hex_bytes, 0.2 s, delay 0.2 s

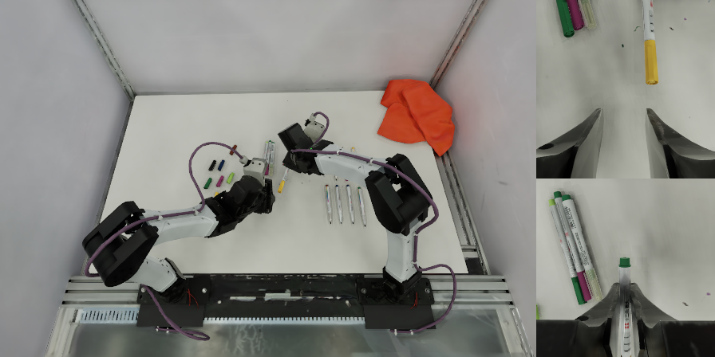R 45 889 560, -6 77 64, 89 34 -32, 9. L -35 883 434, 41 57 71, 91 -23 -34, 34. Camera 949, -3 87 49, 100 3 0

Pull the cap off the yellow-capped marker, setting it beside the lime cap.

8008058087F97FF7FEFFF7F67F580180E7FB7F29A9
